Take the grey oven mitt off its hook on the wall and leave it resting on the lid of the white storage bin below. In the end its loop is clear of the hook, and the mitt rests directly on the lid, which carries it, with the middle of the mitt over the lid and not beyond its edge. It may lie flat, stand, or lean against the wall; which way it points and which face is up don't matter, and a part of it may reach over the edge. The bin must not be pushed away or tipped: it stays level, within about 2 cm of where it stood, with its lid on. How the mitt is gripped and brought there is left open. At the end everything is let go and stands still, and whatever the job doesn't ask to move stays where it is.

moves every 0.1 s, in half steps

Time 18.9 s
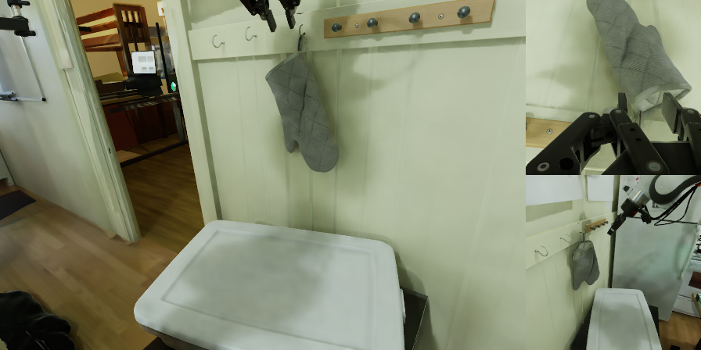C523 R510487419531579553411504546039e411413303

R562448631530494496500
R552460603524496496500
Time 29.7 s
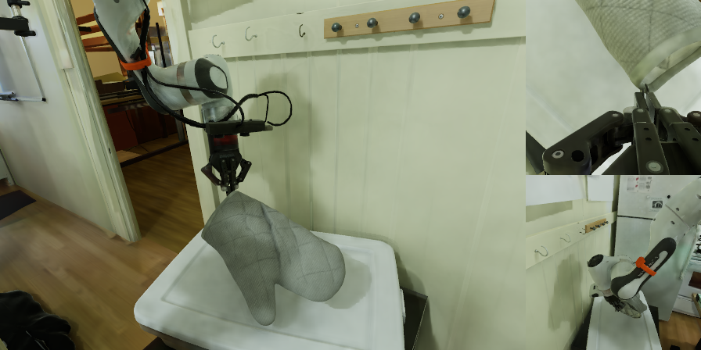C523 R471586411508592462412489455007e423447357

R477662513468458505493
R481652513468460505493
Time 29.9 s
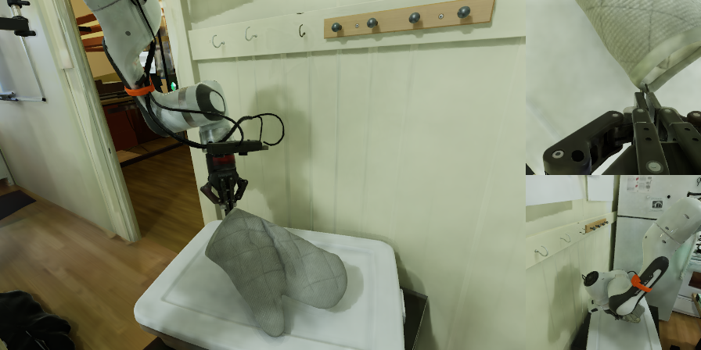C523 R469599411512589455417484447007e423457363

R486634514470464506493
R490622514474468505493
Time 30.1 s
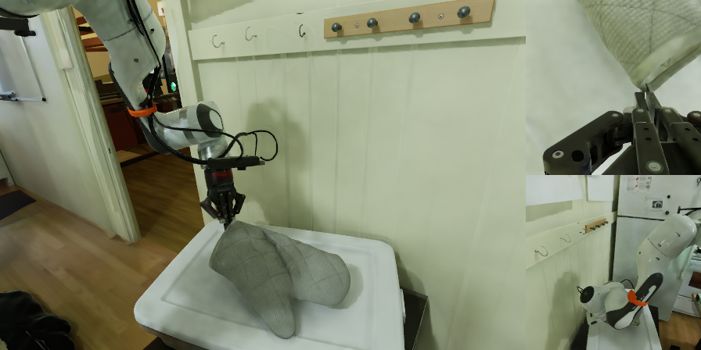C523 R467609412515585450422479441007e423467368

R495602517479474506493
R497588516483476506493
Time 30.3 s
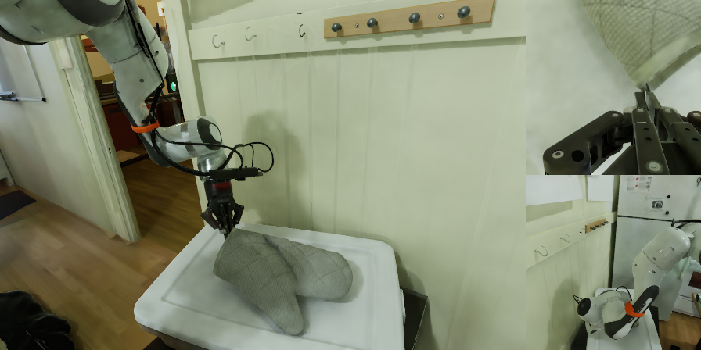C523 R467617412518582446426476437007e422476370

R499564515487482505493
R498544513491486505493
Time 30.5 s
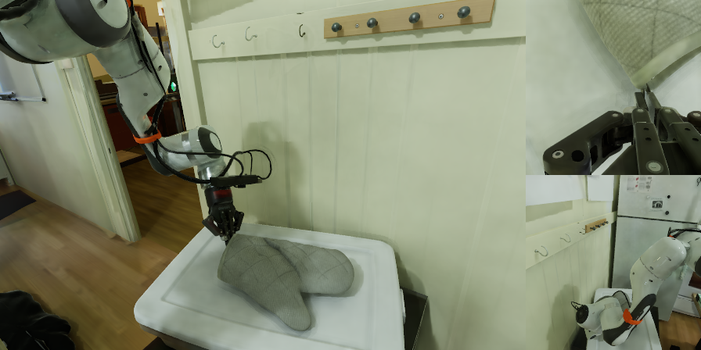C523 R467622413520581445429473435008e422482372

R498524511495492504493
R496512508498494505493
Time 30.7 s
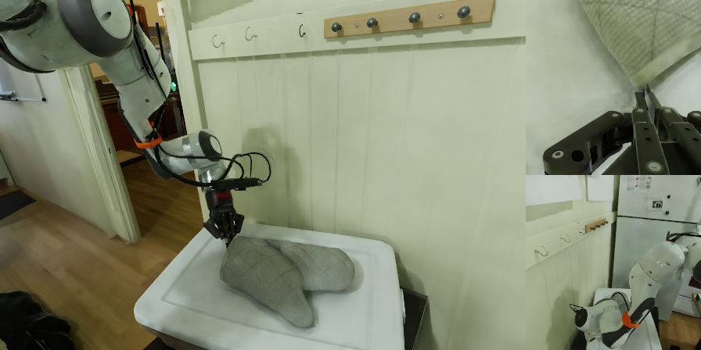C523 R467623413521580444430473435008e422485372

R496504506498496505493
R495502504
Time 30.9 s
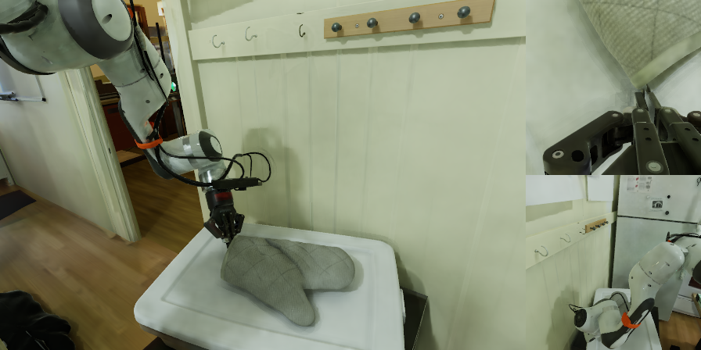C523 R468623414521580444430472434007e422486372

R494502500
R493504498
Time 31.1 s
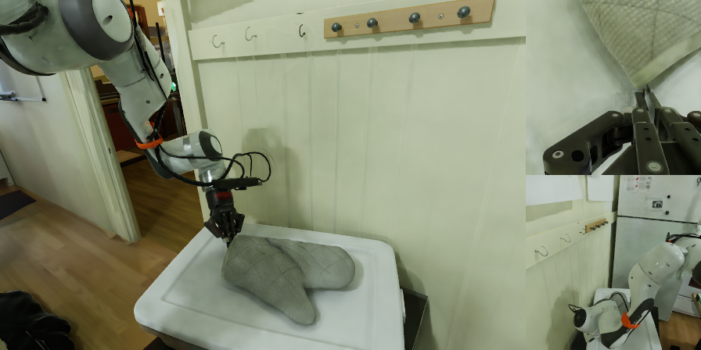C523 R468623414521580444431472434007e422486372

R493504498
R495502498
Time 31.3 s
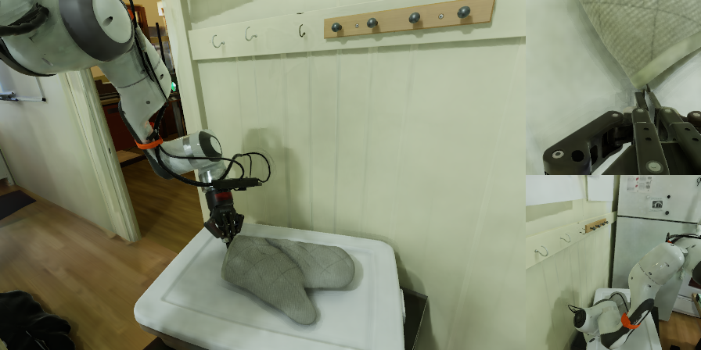C523 R467624414521580444431471433007e422486372

R495502498
hold
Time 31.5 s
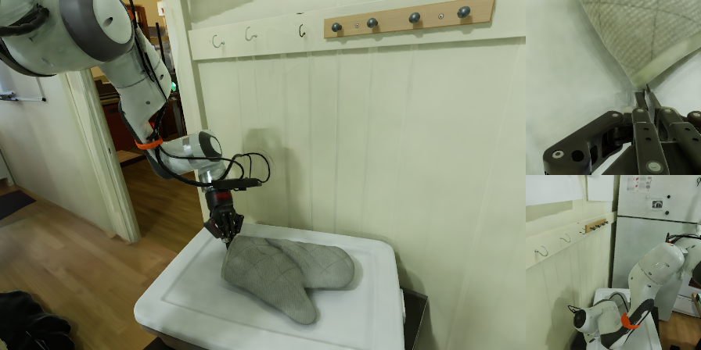C523 R467624414521580443432471433007e422486372

hold
R497500499500502500519
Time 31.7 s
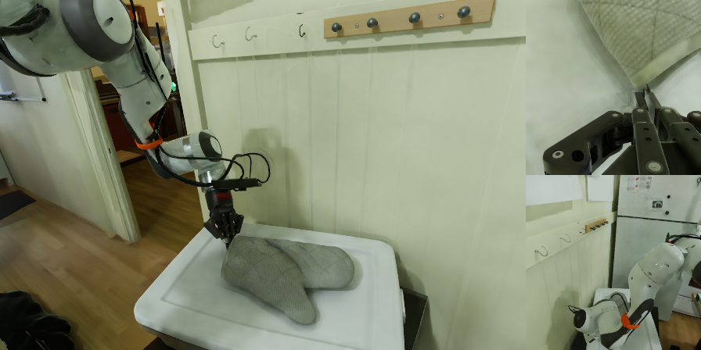C523 R467624414521580443432471433008e422486372

R497498499500502500519
R497486503500502500534
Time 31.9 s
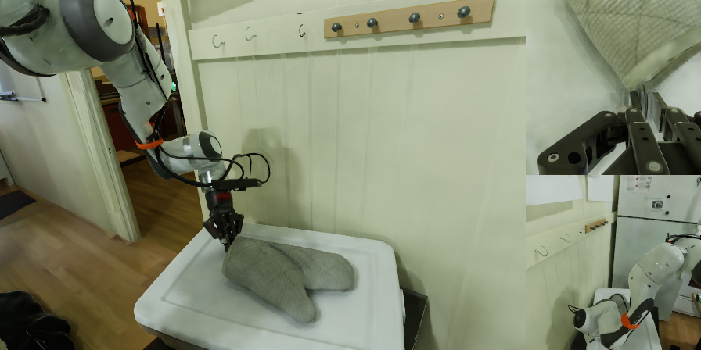C523 R467624414520580443432470433022e422486372

R498472505500502500525
R494440513500502500531
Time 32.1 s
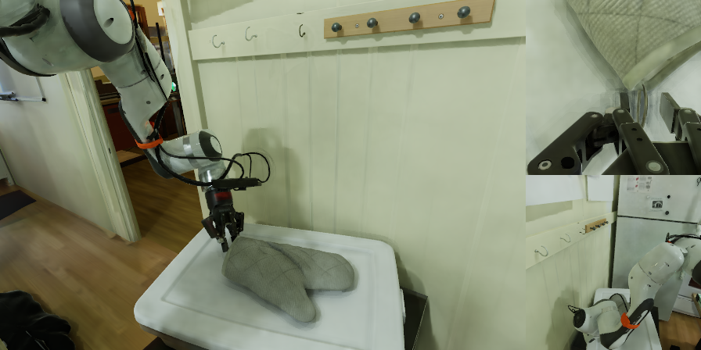C523 R467623414520580443431470434040e422486372

R492410520500502500522
R488380526500500500528
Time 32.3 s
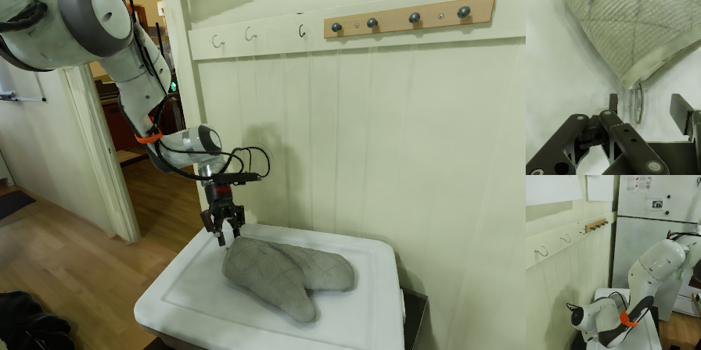C523 R467618416520580443431471434056e422483372

R486360526500500500518
R482356521500500500530
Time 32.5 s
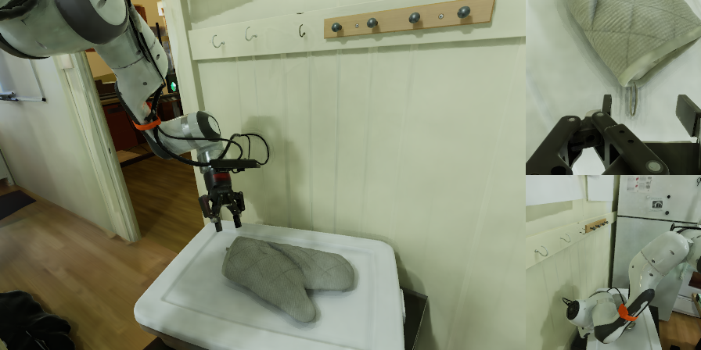C523 R466609420520580444431471434069e421478371

R480358516500498500524
R481384505500498500514
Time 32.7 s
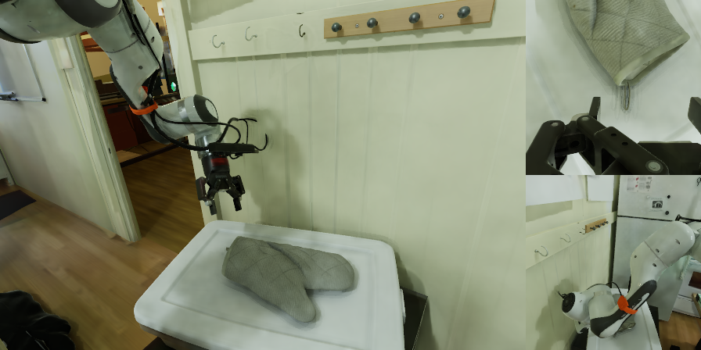C523 R466599423520581444431471434086e421473370

R482408498498498501505
R485442488
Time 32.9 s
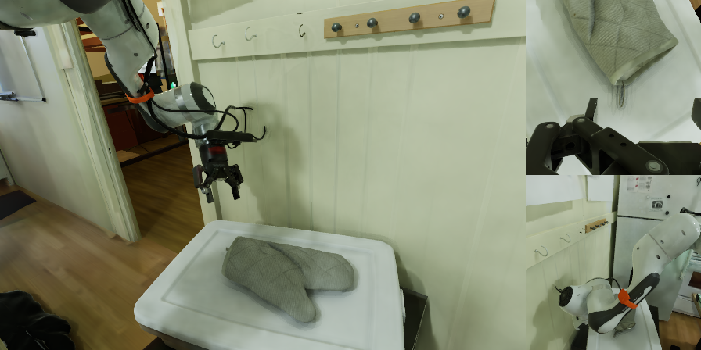C523 R465592424520581444431471434088e420469369

R489470483
R491486482
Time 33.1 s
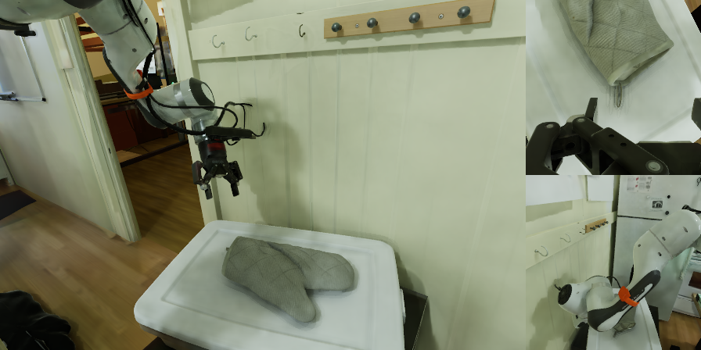C523 R465591424520580444431471434088e420468369

R491490482
R492490484
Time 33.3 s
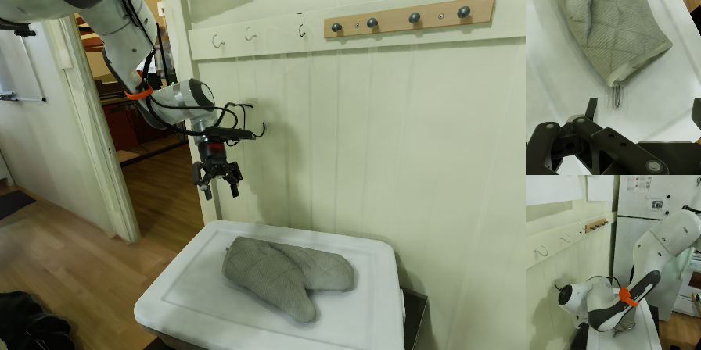C523 R465591424520580444431471434088e420468369

R493488488
R494488489
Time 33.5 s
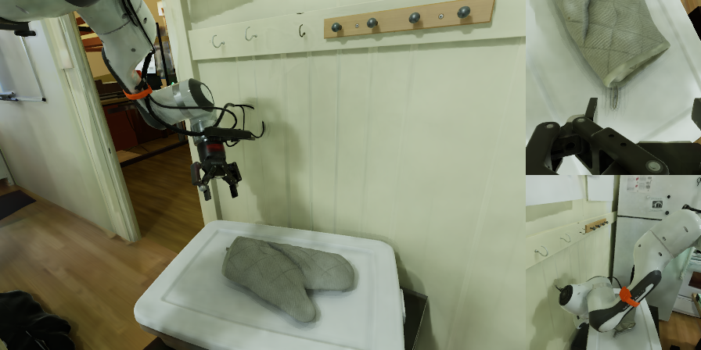C523 R464590423519580443431470434088e419467369

R497490492
R501492496
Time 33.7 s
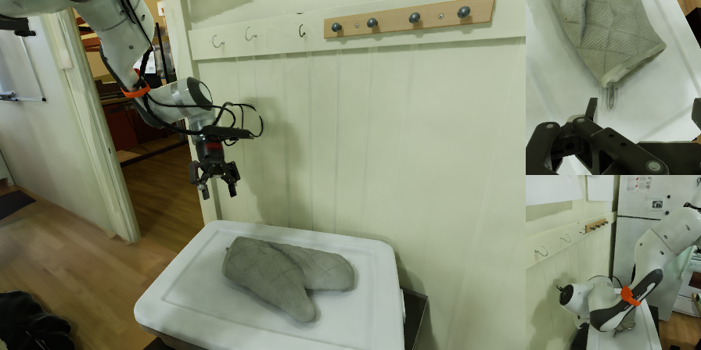C523 R463589422520580443431470434088e419466368

R504498499
R505502502
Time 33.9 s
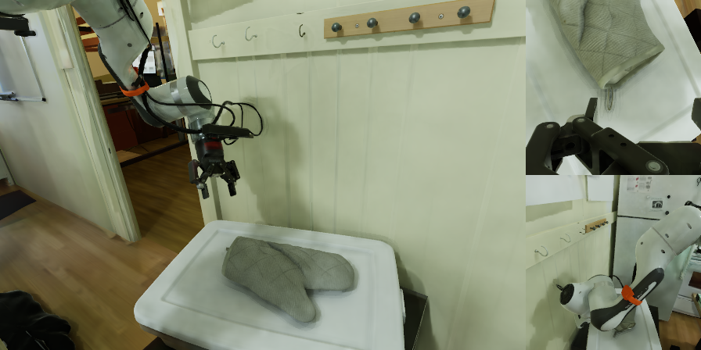C523 R463589422520580443431470434088e419465368

R504506505
R501506504
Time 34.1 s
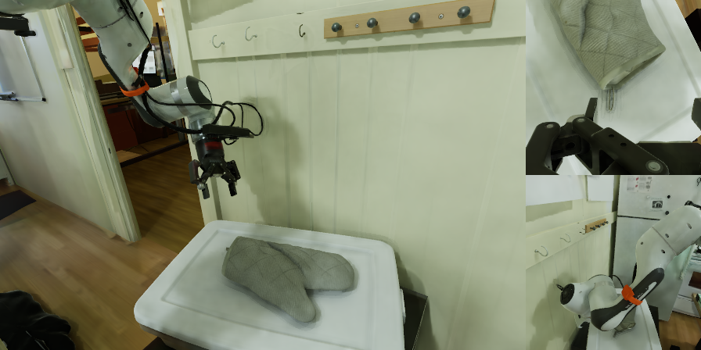C523 R464589422520580443431470434088e419465368

R501504504
R499504504
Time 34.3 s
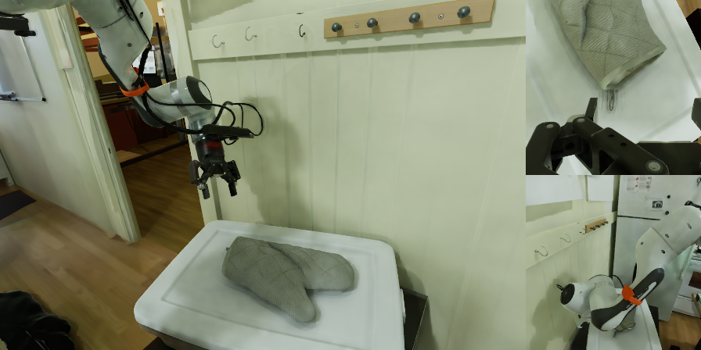C523 R464589422520580444431470434088e419465368

R499504504
R499504503
R501504502
R501504502
R501504502
R501504502
R501504502
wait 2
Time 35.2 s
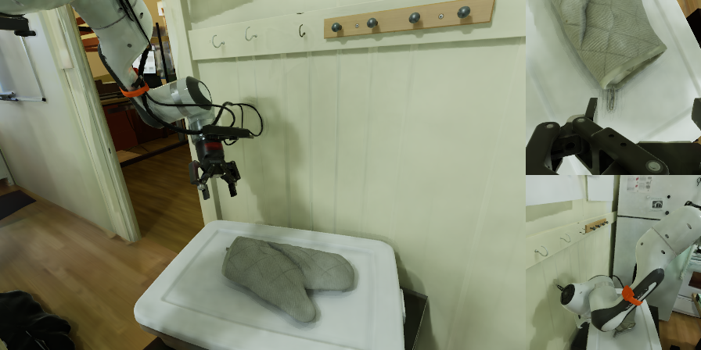C523 R464589422520580443431470434088e419465368

hold
hold
R501500504
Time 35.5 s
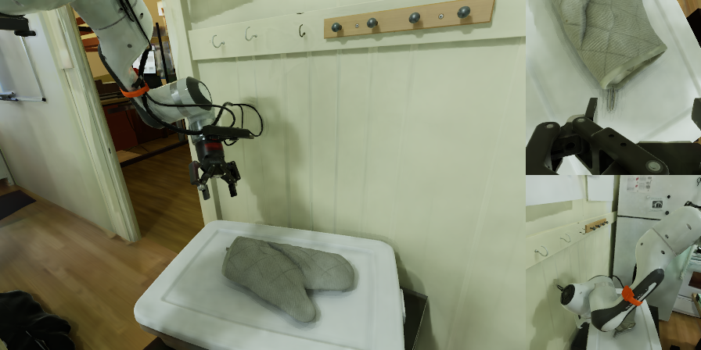C523 R464589422520580444431471433088e419465368

hold
hold
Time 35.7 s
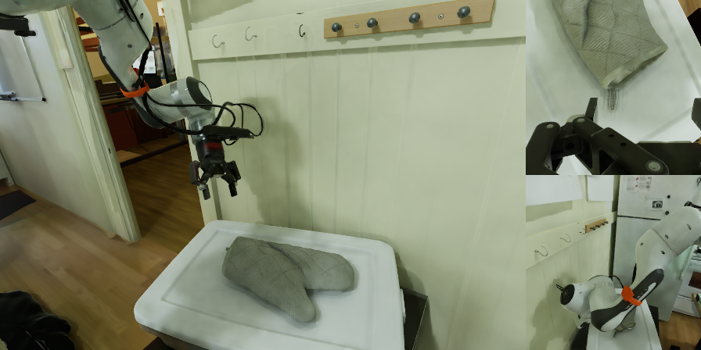C523 R464589422520580444431471433088e419465368

hold
hold
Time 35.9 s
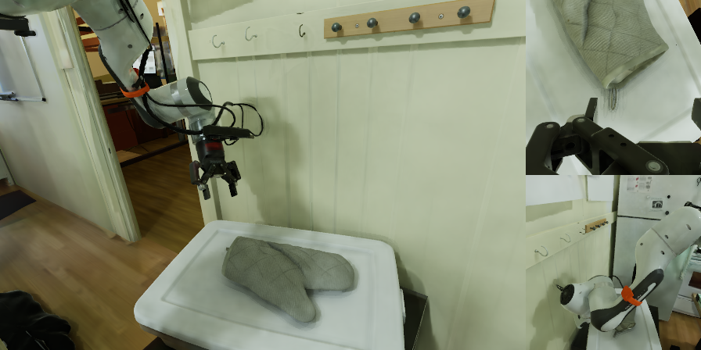C523 R464590422520580444431471433088e419465368

hold
hold
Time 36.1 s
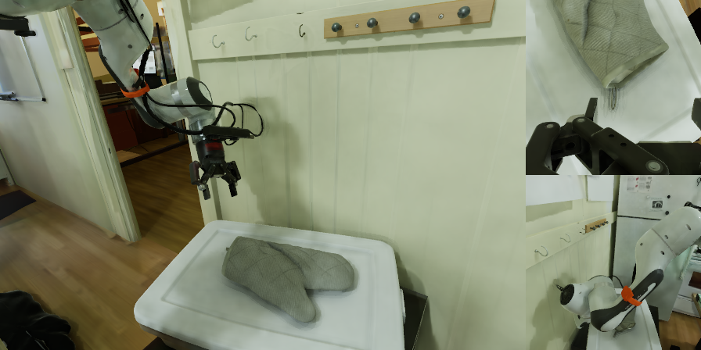C523 R464590422520580444431471433088e419466368

hold
hold
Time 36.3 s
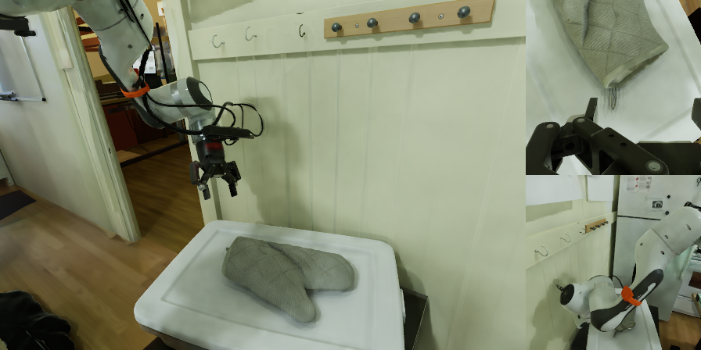C523 R464590422520580444431471433088e419466368

hold
hold
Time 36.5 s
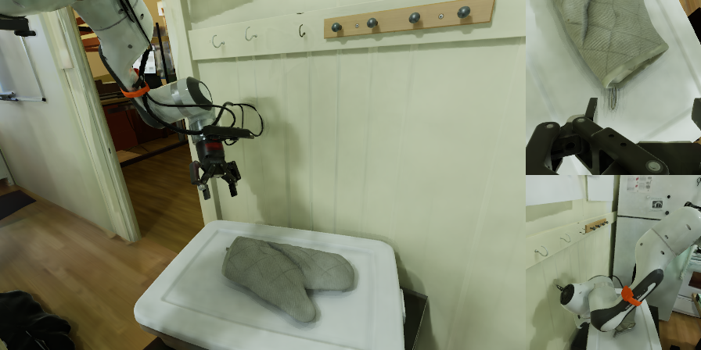C523 R464590422520580444431471433088e419466368

hold
hold
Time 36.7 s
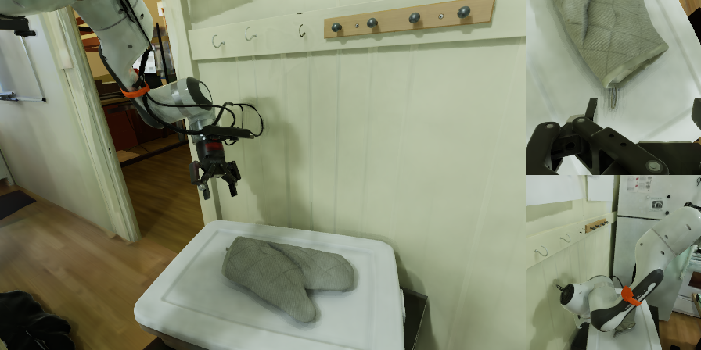C523 R464590422520580444431471433088e419466368

hold
hold
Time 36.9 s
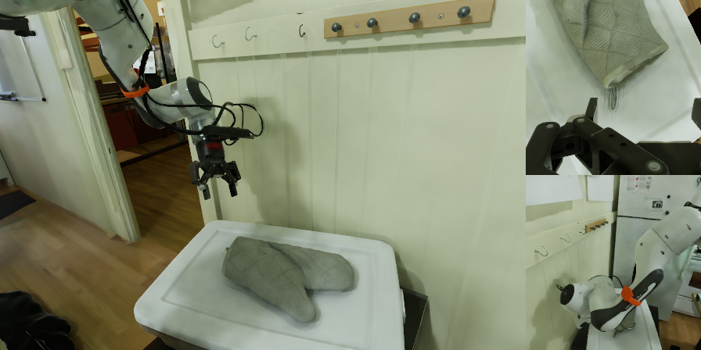C523 R464590422520580444431471433088e419466368

done
